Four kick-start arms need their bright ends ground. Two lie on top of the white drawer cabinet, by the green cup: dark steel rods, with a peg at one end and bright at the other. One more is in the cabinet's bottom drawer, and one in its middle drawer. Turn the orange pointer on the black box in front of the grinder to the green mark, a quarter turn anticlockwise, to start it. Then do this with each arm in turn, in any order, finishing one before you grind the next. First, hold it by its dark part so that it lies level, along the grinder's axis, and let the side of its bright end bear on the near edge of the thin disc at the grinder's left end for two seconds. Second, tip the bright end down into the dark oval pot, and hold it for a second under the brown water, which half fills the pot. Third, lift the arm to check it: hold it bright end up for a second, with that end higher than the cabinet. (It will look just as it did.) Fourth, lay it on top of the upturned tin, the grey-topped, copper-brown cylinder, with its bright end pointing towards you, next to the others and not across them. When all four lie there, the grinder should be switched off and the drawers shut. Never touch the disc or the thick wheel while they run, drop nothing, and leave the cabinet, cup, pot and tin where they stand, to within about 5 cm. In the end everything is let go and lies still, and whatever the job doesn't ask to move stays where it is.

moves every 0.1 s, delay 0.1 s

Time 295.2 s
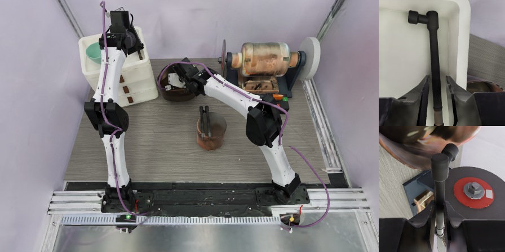C561 R507684414499567574505426567011 L438664441495558581593473525011

R479446483501493522490 L501503492497500500488
R472448483499490526490 L500502493497500500489
R467445483499489529490 L500502493497500500489
R465438482499488532490 L498495494499500501490
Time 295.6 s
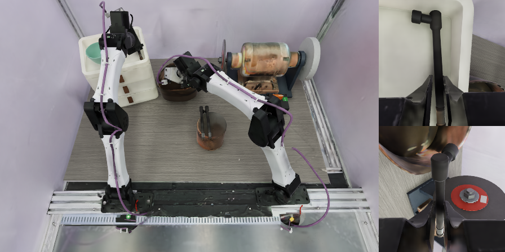C561 R501681412485570570511431571011 L438664440495558581593473525011

R464431482500487534490 L497488494502499502490
R473434485502490528490 L498488494
R471432487503490529490 L497481494503499502490
R469430491503490531490 L495474496506499502490
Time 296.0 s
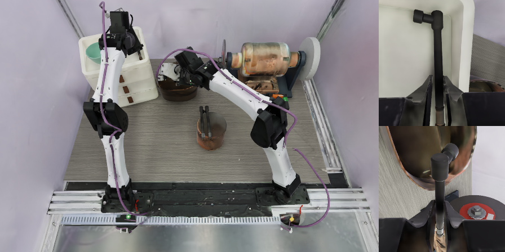C561 R493676408465569563517438577011 L438664440495559581593473525011

R465434499503491535490 L495468497508498503490
R463435507503491538490 L494461497510498503490
R463442518502493539490 L493454497512497504490
R461448525501493540490 L492448497514496504490
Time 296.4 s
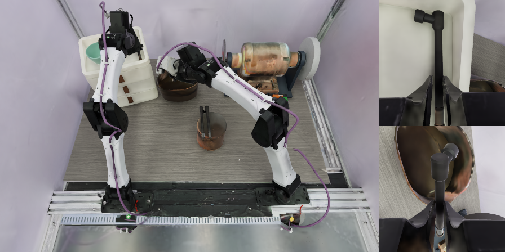C561 R486672409447562558526447581011 L438664439495559580593474525011

R460455530501492539490 L491441498516496504490
R458468532499490538490 L492435499519496504490
R461477529498488536490 L493435501519496503490
R463476527497487536490 L494436502519496503490
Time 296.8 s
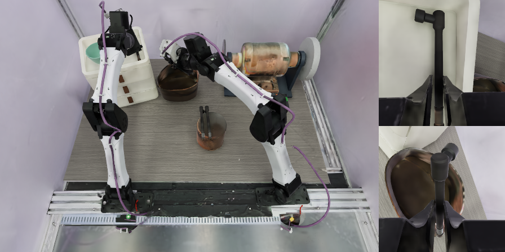C561 R479671420431548555539460583011 L436664438492560579593477527011

R468471524499486535490 L496436503520497502490
R471463523501485535490 L496436504520498502490
R475468518502485532490 L497436504520498501490
R478475514502485528490 L498436504520498501490
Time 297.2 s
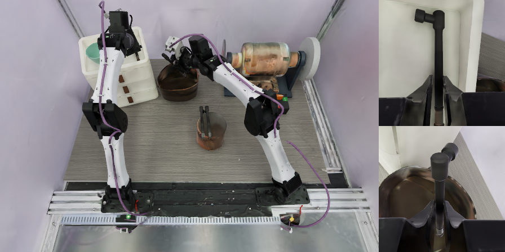C561 R475679430419536547542478588011 L436664437491560579593478528011

R481487506501487522490 L498438505520498501490
R482497500500488516490 L500444506518499500490
R484500496500490512490 L501457508515500500490
R485506494499491509490 L501477512511500499490
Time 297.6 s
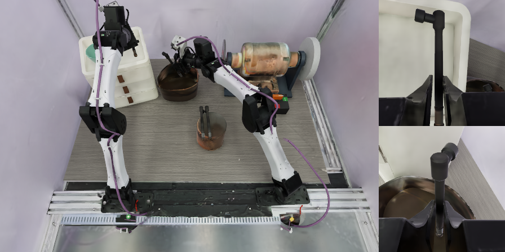C561 R473685433414527542540487591011 L435648436489549586593475526011

R487510494498492507490 L501499513505500500490
R489511495498493506490 L501514511
R491506495499494505490 L501520509497500500490
R492502495500494505490 L501521506495500500490
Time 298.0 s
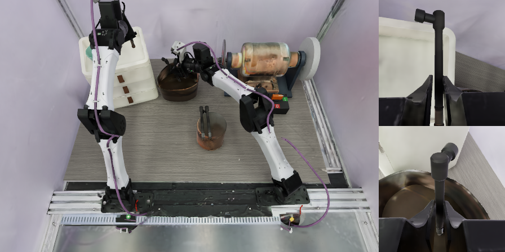C561 R472694433413529540539491592011 L435644438489542590593473524011

R491496495501494505490 L501517504496500500490
R491492496502494506490 L501515504496500500490
R491492496502494505490 L501514504497500500490
R491492496501494505490 L501513503497500500490
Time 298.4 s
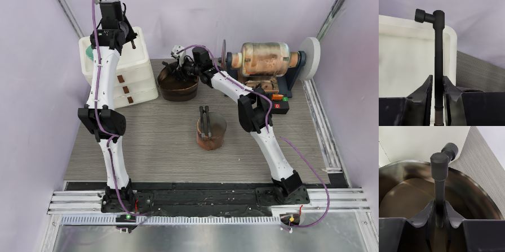C561 R472698433413531539539492592011 L435646439489544589593474525011

R491492496501494505490 L501508502
R491491496501494505490 L500503500
R491487496502494506490
R491482496503494506490
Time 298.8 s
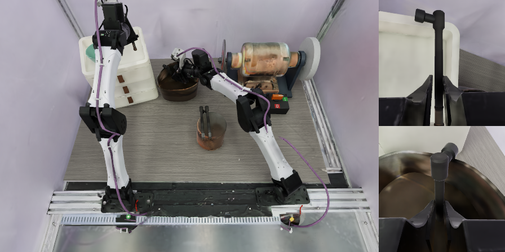C561 R472702433414532538539494592011 L435648439489545588593474525011

R491480496503494506490 L500499498
R491480496503494506490 L500498498
R491480496503494506490
R491480495503494506490
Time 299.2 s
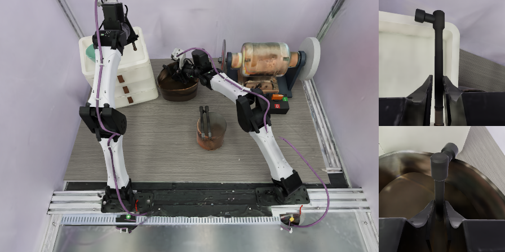C561 R472702433414532538539494592011 L435648439489545588593474525011

R491480496503494506490
R492480496503495506490
R493481497503496505490
R495484499503498504490
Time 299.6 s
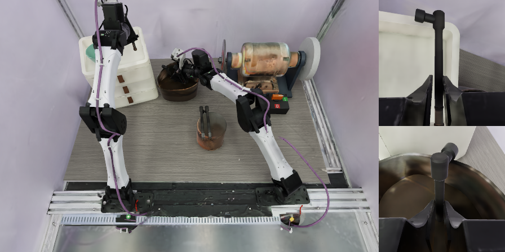C561 R470701432411530535535495593011 L435648439489545588593474525011

R497487500502499502490
R499489501
R500492501
R500496500
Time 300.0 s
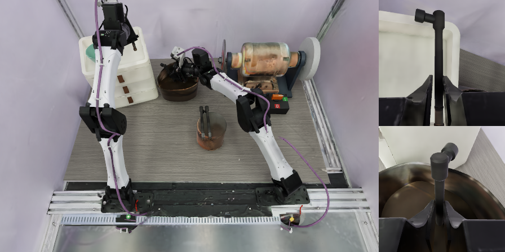C561 R469698433410526535534494594011 L435648439489546588593475525011

hold
L500498500
L500498500
L500498500
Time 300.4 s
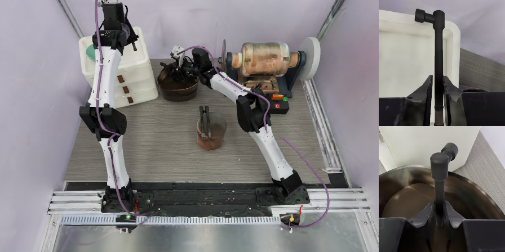C561 R469698433410526535534493594011 L435649439489546588593475525011

L500498500
L500498500
L500498500
L500498500
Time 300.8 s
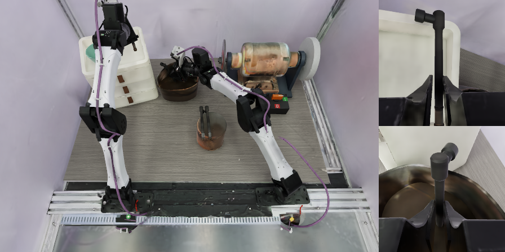C561 R469698432410527534534494594011 L435649439489546588593475525011

L500498500
R501498501 L500498500
R501498501 L500498500
R501498501 L500498500
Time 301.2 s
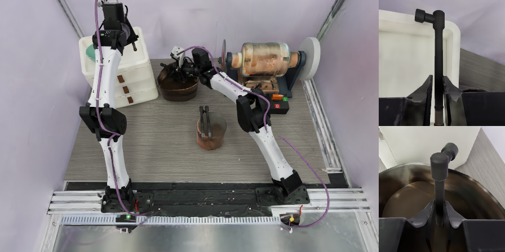C561 R470698432410528534534494594011 L435649439489546588593475525011

R500498501 L500498500
R500498501 L500498500
R500498500
R500498500
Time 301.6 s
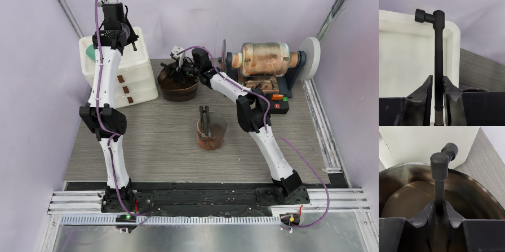C561 R470698433410528535535494594011 L435649439489546588593475525011

R500498500 L500498500
R500498500
R500498500
R500498500
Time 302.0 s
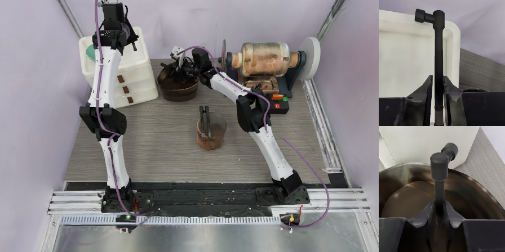C561 R470698433410528535535494594011 L435649439489546588593475525011

R500498500
R500498500
hold
R500498500 L500498500
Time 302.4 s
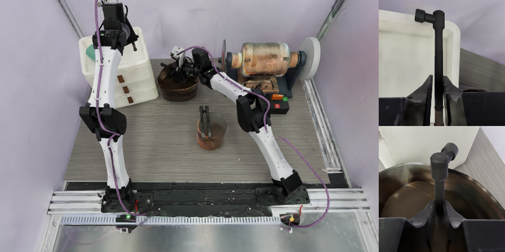C561 R470698433410528535535494594011 L435649439489546588593475525011

hold
hold
hold
hold
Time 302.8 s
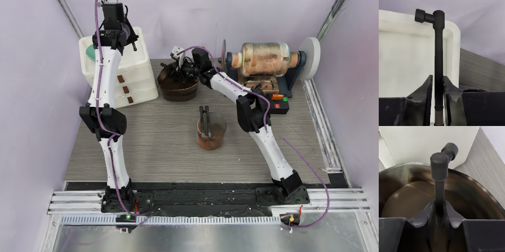C561 R470698433410528535535494594011 L435649439489546588593475525011

hold
hold
hold
hold
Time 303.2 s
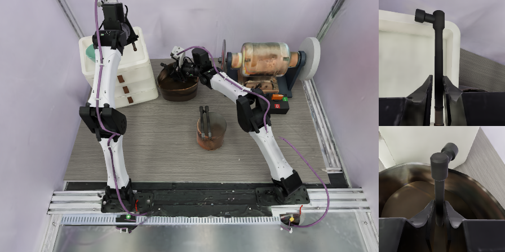C561 R470698433410528535535494594011 L435648439489546588593475525011

hold
hold
hold
hold
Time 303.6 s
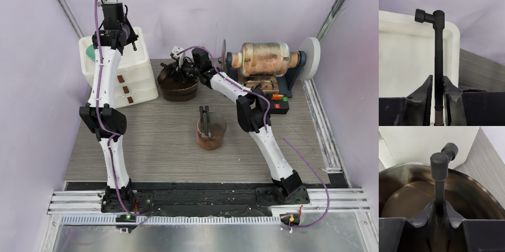C561 R470698433410528535535494594011 L435648439489546588593474525011

hold
hold
hold
hold
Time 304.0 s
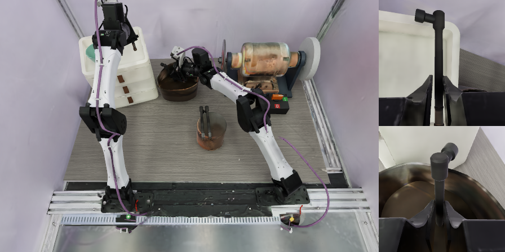C561 R470698433410528535535494594011 L435648439489546588593474525011

hold
hold
hold
hold
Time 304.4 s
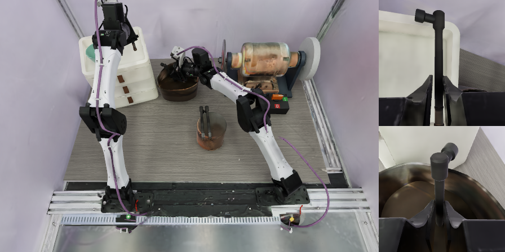C561 R470698433410528535535494594011 L435648439489546588593474525011

hold
hold
hold
hold
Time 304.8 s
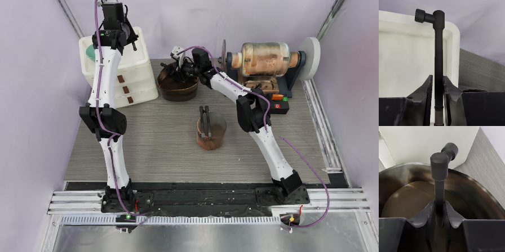C561 R470698433410528535535494594011 L435648439489546588593474525011

hold
hold
hold
hold
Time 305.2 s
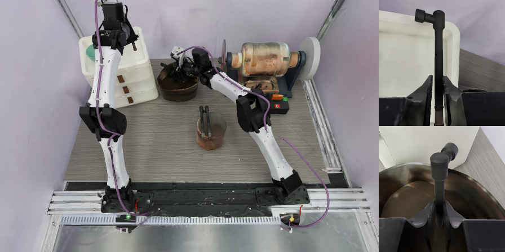C561 R470698433410528535535494594011 L435648439489546588593474525011

hold
hold
hold
hold
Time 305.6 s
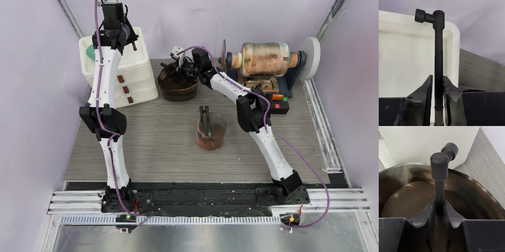C561 R470698433410528535535494594011 L435648439489546588593474525011

hold
hold
hold
hold
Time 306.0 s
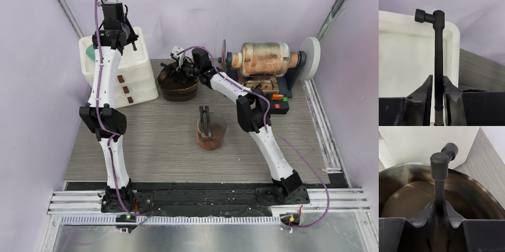C561 R470698433410528535535494594011 L435648439489546588593474525011

hold
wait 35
R501475498503500503490
R502451497506500506490
R503430494508500508490
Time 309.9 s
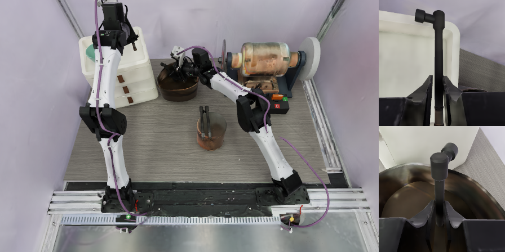C561 R470696432410526535535493594011 L435648439489546588593474525011

R505418492509500509490
R507428490503500509490
R508446489497499508490
R510474488486500506490
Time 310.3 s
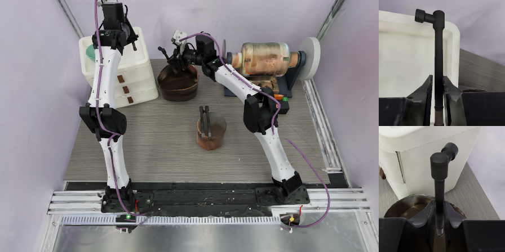C561 R471667429408513536534486593011 L435648439489546588593474525011

R514495487478500504490
R518510485470501502490
R520517482465501501490
R521522479463501500490
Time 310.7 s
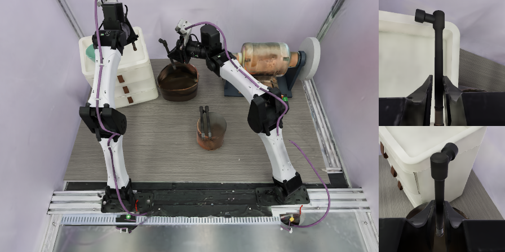C561 R474659425406512533534502594011 L435648439489546588593474525011

R520527476461501500490
R519530474459501499490
R519531473458501499490
R519530473458502499490
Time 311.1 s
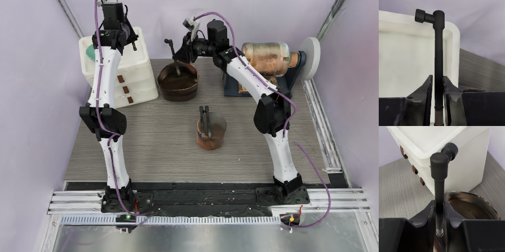C561 R479658419406518530534528590011 L435648439489546588593474525011

R520529471458502499490
R520527471458502499490
R520525470458502499490
R519524469457502499490
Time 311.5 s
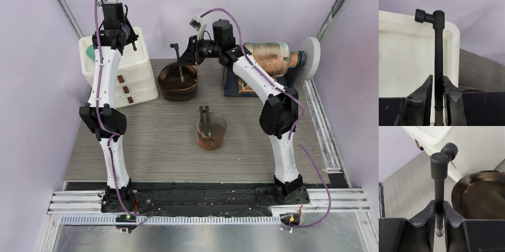C561 R485657412406523526534552578011 L435648439489546588593474525011

R519525468456502499490
R519525468456502499490
R519525468455502498490
R519524468455503498490
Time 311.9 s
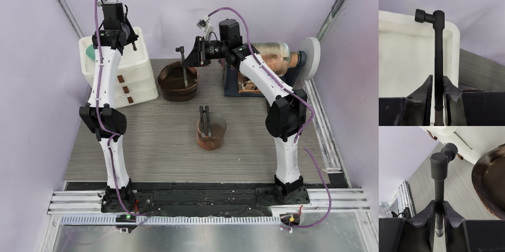C561 R490655404406527521534572560011 L435648439489546588593474525011

R518523467454503498490
R518523466454503498490
R518521466454502499490
R518520466453502499490
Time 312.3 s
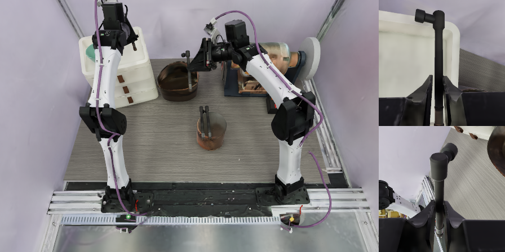C561 R494652397406531517535586537011 L435648439489546588593474525011

R518520467453503499490
R517520467452503498490
R517519467452503498490
R516518467451502499490
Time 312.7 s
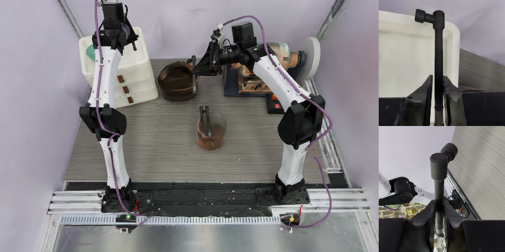C561 R499649390406533512534593511011 L435648439489546588593474525011

R516518467450502499490
R516518468450503499490
R516517468449503499490
R515517469449503499490
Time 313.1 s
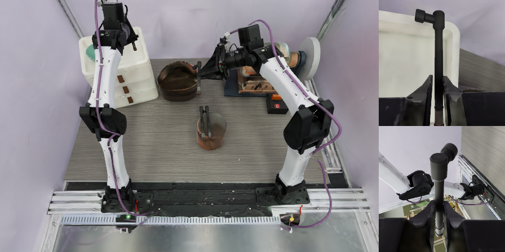C561 R504647382406534508532593483011 L435648439489546588593474525011

R515515469449502499490
R514515471448502499490
R514516471447502499490
R514516472447502499490
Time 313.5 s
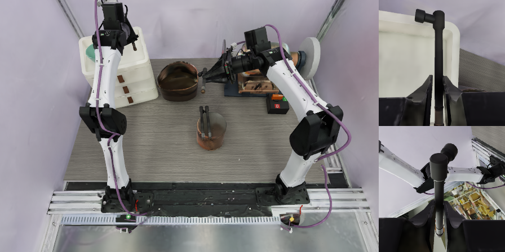C561 R508643376406534503530586458011 L435648439489546588593474525011

R514516472446503499490
R514514473446503500490
R513513474446503500490
R513512475445502501490
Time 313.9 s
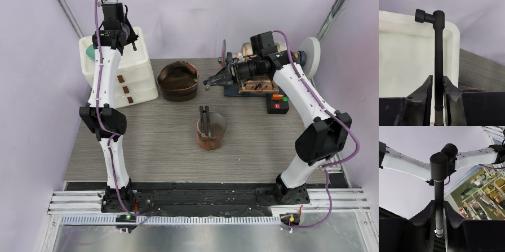C561 R512641369406534499526571434011 L435648439489546588593474525011

R512513477445502501490
R509517483452501501490
R508517485453501501490
R507517487456500501490
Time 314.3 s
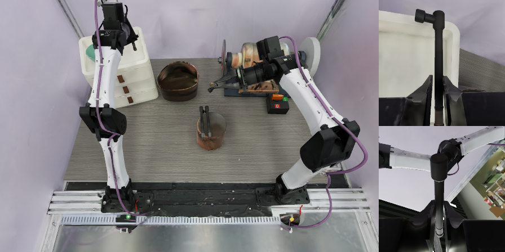C561 R515639364406533496522554419011 L435648439489546588593474525011

R507517487456500501490
R505517490460499501490
R505517490461499501490
R505517490462499502490
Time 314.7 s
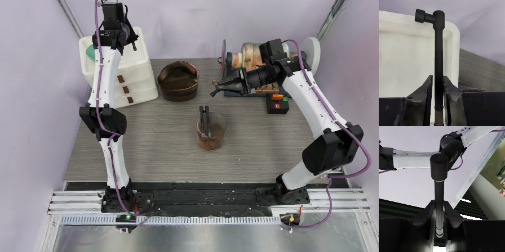C561 R516638361406532493520542412011 L435648439489546588593474525011

R506517490461500502490
R507516489461500502490
R505516492464499502490
R503517496467498502490
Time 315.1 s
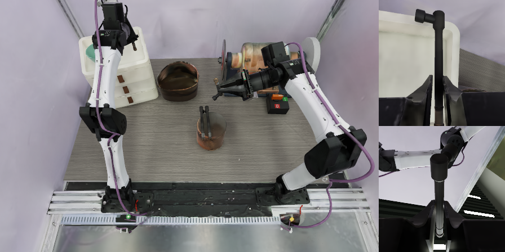C561 R518637358405531493518533407011 L435648439489546588593474525011

R501519498469498502490
R501520500471498502490
R501520500472498502490
R501519500473498502490
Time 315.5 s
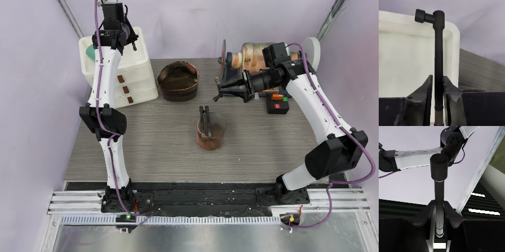C561 R518637358405531492518529406011 L435648439489546588593474525011

R500518500475498502490
R500514501479498502490
R499510501484498501490
R500505499489499501490
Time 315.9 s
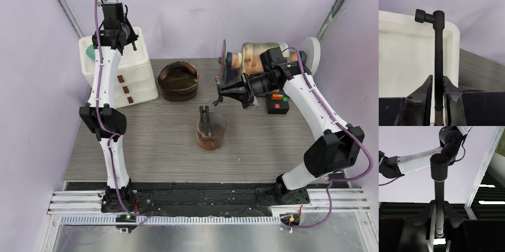C561 R518642359405528486518513403011 L435648439489546588593474525011

R501500497494499501490
R501496496
R501497497
R500498498
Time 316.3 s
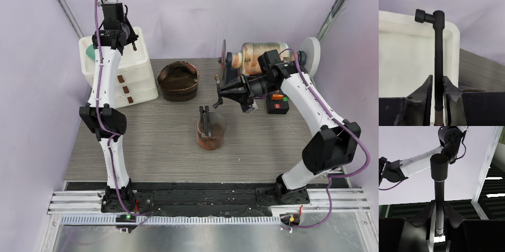C561 R518642358405526483519506402011 L435648439489546588593474525011

hold
hold
hold
hold
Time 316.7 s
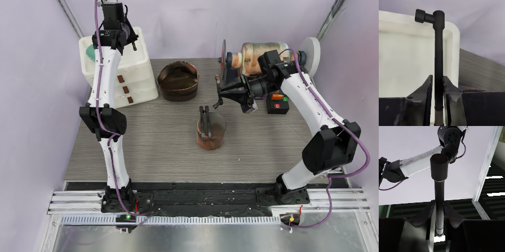C561 R518642358405526483519505402011 L435648439489546588593474525011

hold
hold
hold
hold
